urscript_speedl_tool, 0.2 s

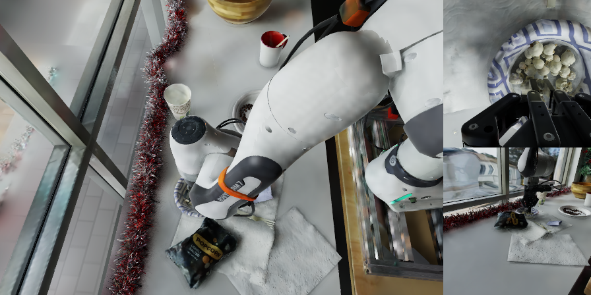R -62 819 284, 1 100 0, -41 0 -91, 13. Camera 851, 0 89 46, 100 0 0

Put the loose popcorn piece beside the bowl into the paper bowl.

speedl(in_tool([-0.001, 0.000, -0.001, 0.00, 0.00, 0.00]), a=5)
rq_move(217)
